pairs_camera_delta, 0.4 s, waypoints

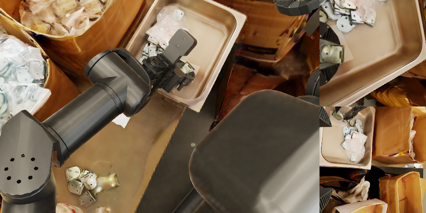R 270 -278 795, -77 -11 63, 35 -89 28, 94. L 71 -100 952, 45 -15 88, 67 71 -23, 32. Camera 915, 0 -30 -95

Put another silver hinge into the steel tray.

L: position x=-41 y=+22 z=-135 rotation rx=-12.1 ry=-13.5 rz=+7.8 grip=+21
